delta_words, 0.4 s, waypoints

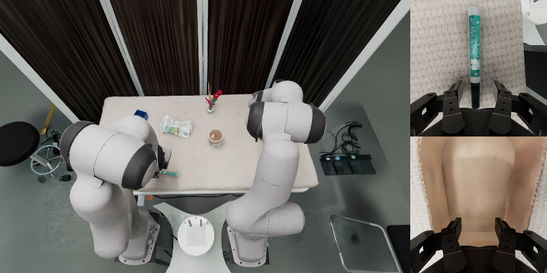R 363 1086 638, 1 98 -20, 100 -1 1, 49. L -236 1104 403, 0 99 -12, -15 -12 -98, 45. Camera 1130, 1 87 48, 100 -1 0

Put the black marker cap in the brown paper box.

R up 1 L left 8 down 3 away 4 tipaway 1 ccw 1 tipleft 1 open 1
